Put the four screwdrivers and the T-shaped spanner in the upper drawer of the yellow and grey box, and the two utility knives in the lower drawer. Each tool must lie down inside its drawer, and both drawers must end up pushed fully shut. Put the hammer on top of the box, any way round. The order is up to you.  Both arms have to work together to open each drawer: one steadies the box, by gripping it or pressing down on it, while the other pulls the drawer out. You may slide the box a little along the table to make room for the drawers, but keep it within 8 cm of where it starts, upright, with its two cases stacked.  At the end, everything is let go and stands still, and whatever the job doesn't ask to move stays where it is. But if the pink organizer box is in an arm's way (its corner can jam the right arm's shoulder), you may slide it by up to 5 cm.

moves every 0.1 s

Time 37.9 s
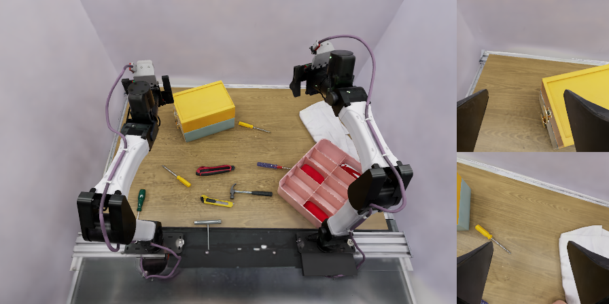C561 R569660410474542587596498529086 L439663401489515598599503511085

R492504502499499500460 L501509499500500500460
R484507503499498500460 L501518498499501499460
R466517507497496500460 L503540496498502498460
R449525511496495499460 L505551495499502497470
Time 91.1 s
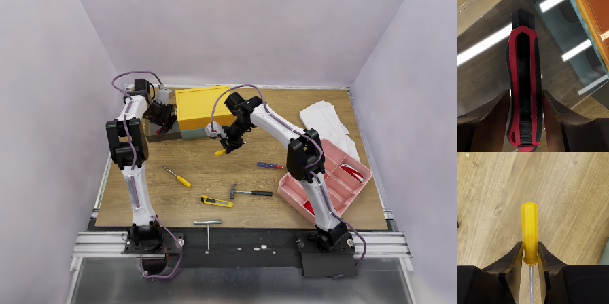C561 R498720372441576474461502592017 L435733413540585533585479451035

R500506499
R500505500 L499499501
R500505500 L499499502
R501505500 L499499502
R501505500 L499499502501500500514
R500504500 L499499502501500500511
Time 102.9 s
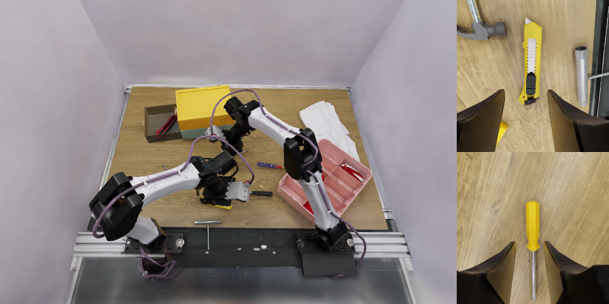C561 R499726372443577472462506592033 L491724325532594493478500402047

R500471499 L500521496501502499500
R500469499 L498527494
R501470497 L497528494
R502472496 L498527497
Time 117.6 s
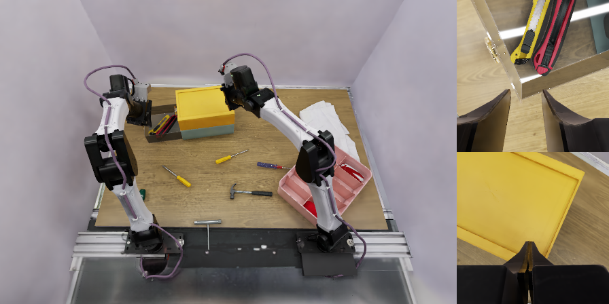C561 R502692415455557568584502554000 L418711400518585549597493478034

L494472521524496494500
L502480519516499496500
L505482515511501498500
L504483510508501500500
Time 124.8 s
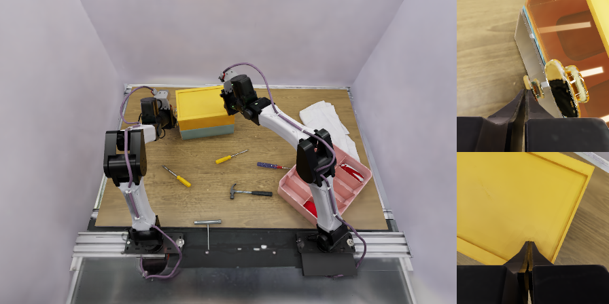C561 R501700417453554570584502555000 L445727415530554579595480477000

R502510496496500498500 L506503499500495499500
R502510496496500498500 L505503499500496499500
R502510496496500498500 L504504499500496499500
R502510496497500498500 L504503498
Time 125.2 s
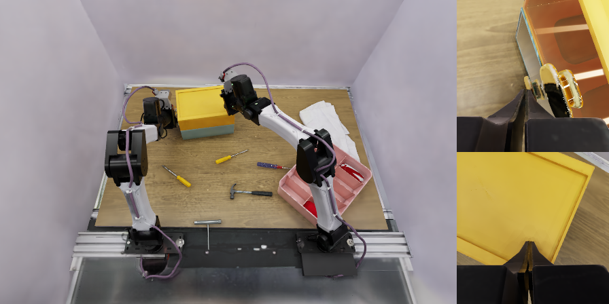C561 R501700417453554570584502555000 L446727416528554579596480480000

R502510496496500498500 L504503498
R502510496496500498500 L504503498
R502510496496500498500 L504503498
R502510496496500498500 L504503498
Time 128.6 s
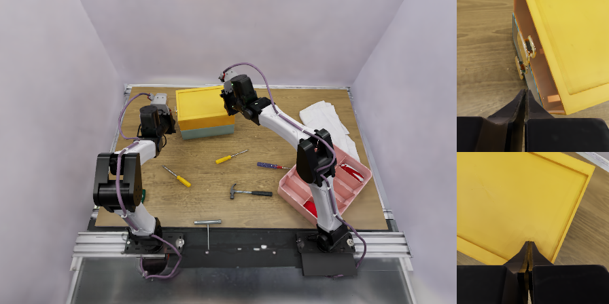C561 R501700416453554570584502555000 L447712402521542588598486483000

R502510497497500498500 L501496503
R502510497497500498500 L502495502
R502510497497500498500 L502495502
R502510497497500498500 L502496501
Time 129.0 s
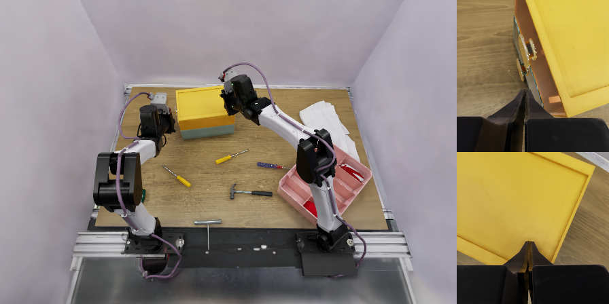C561 R501700416453554570584502555000 L447711403521541589598487482000

R502510497497500498500 L502498500
R502510497497500498500
R502510497497500498500
R502510497497500498500
R502510497497500498500 L501500504500500500517
R502510497497500498500 L502500509500500500517
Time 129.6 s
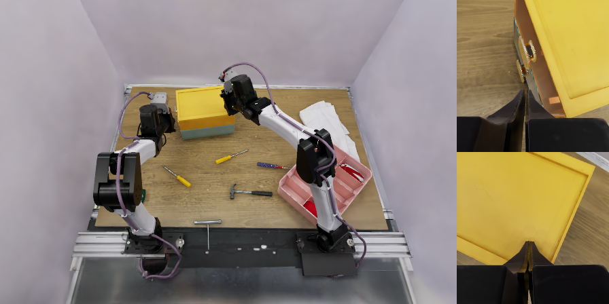C561 R501700416453554570584502555000 L447711404521541589598487482008

R502510497497500498500 L502500513500500500516
R502510497497500498500 L503502514
R502510497497500498500 L502504509
R502510497497500498500 L501504507
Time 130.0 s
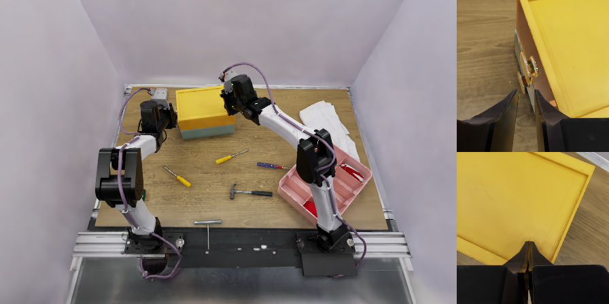C561 R501700416453554570584502555000 L447710408521539589598488482017

R502510497497500498500 L500504507
R502510497497500498500 L500505507
R502510497497500498500 L501506507
R502510497497500498500 L501507506
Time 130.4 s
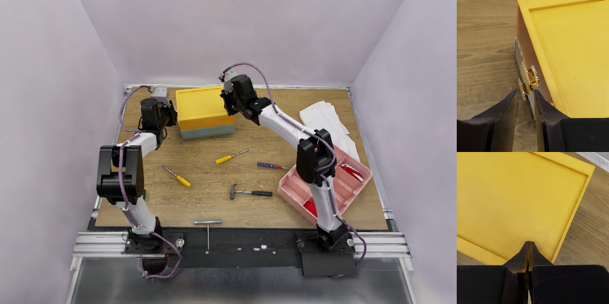C561 R501700416453554570584502555000 L447709411521539590598488482017

R502510497497500498500 L501507503
R502510497497500498500 L500507501497500500500
R502510497497500498500 L500508498497500500500
R502510497497500498500 L500508498497500500500
R502510497497500498500 L500508498497500500500
R502510497497500498500 L500508498496500500500
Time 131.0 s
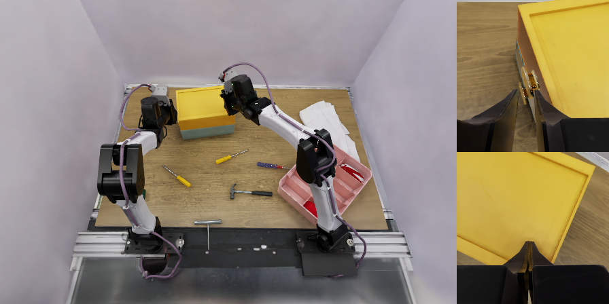C561 R501700416453554570584502555000 L447709412521538590598488482017

R502510497497500498500 L500508498497500500500
R502510497497500498500 L500506498
R502510497497500498500 L500505498
R502510497497500498500 L500503498
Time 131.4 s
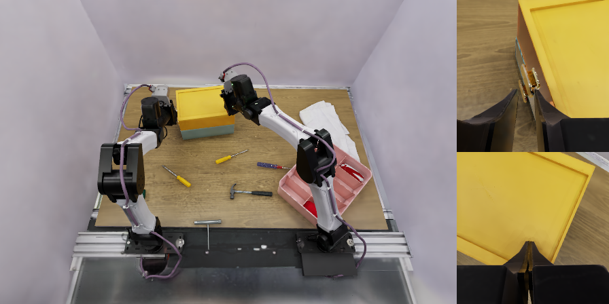C561 R501700416453554570584502555000 L447710412522540589598487482017

R502510497497500498500 L500502498
R502510497497500498500 L500502499
R502510497497500498500
R502510497497500498500
R502510497497500498500
R502510497497500498500
R502510497497500498500 L500501499499500500483
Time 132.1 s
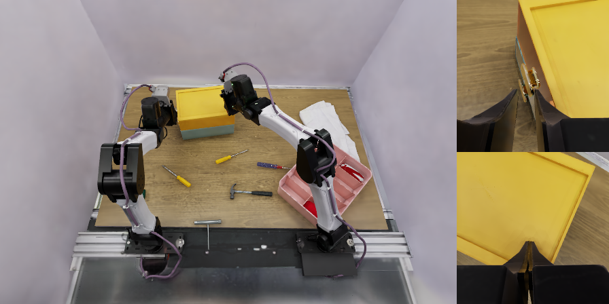C561 R501700416453554570584502555000 L447711412522540589598487482014

R502510497497500498500 L500501499500500500483
R502510497497500498500 L500501499500500500489
R502510497497500498500 L500501499500500500495
R502510497497500498500 L500501499500500500495
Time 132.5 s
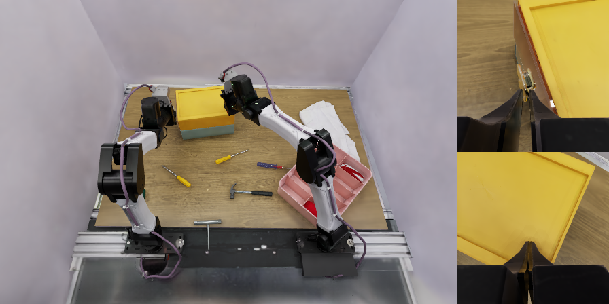C561 R501700416453554570584502555000 L447711412522540589598487482006

R502510497497500498500 L500501499499500500495
R502510497497500498500 L496501499
R502510497497500498500 L492501498
R502510497497500498500 L476501496
R502510497497500498500 L460501495500499501495
R502510497497500498500 L445501493499498501495
R502510498497500498500 L440501490
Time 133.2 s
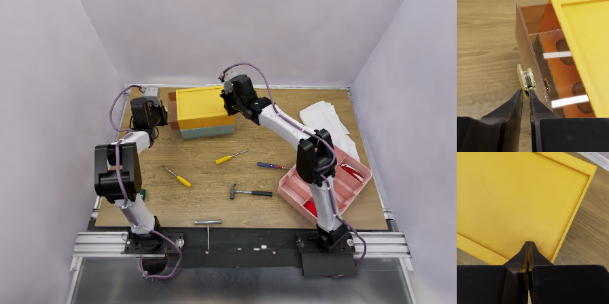C561 R501700416453554569583502555000 L436711411520540589598487484006

R502510498497500498500 L440501488499499501495
R502510498497500498500 L442501487499500502495
R502510498497500498500 L445501487499500502495
R502510498497500498500 L448501488
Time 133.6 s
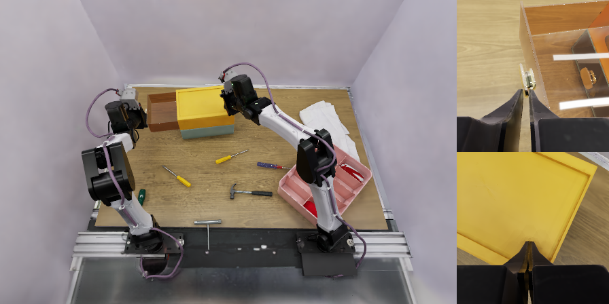C561 R501700416453554569583502555000 L416711408514540591599489489006

R502510498497501498500 L461501490498503500495
R502510498498501498500 L470501494498503500495
R502510499498501498500 L486501497498503500495
R503510499498501498500 L496501498498503500495
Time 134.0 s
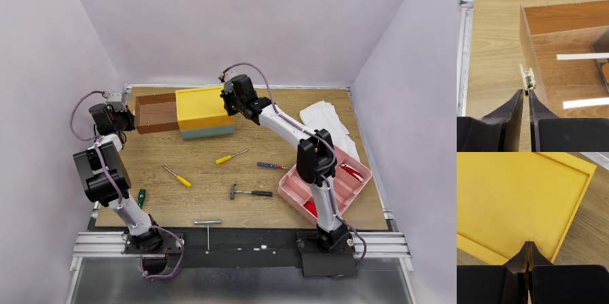C561 R501700416453554569583502555000 L406711406514540591599490490005

R503510499498501498500 L501501499498503500495
R502510499498501498500 L502501499498503499495
R502510499498501498500 L502501499498503499496
R503510499498501498500 L502501499498503499496
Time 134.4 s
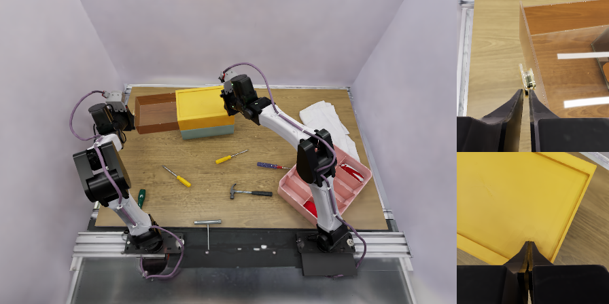C561 R501700416453554569583502555000 L406711406514540590599491489005

R503510500498501498500 L502501499498503499496
R503510500498501498500 L502501499499503499496
R503510499498501498500 L503501499
R503510499498501498500 L504501499
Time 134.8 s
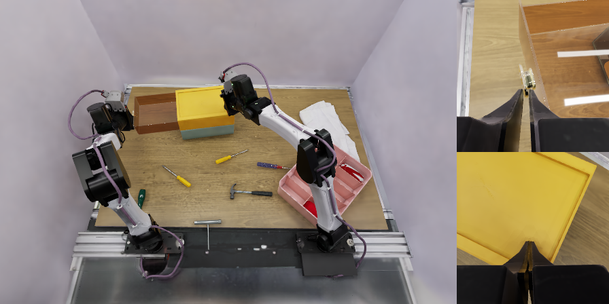C561 R501700416453554569583502555000 L405711406514541590599491489005

R503510499498501498500 L505501499
R502510499498501498500 L505501499
R502510499498501498500 L504501499
R502510499498501498500 L502501499500501499514
R503510500498501498500 L500501498500501499507
R503510500498501498500 L494501496500501499505
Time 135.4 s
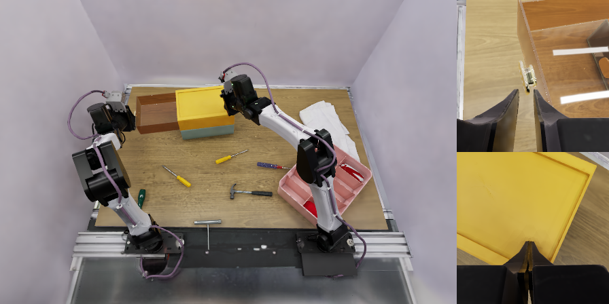C561 R501700416453554569583502555000 L407712405519542589598488485014

R503510500498501498500 L485498495
R503510499498501498500 L483494487502497502500
R502510499498501498500 L485492479502496503500
R502510499498501498500 L493481465502496504500
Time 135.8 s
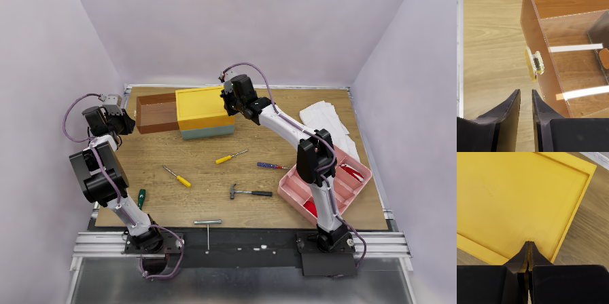C561 R501700416453554569583502555000 L405714401522544587597484484012

R503510499498501498500 L498469451503496504500
R503510500498501498500 L500454444505496506500
R503510500498501498500 L500449443506496506500
R503510499498501498500 L502472439499495506500
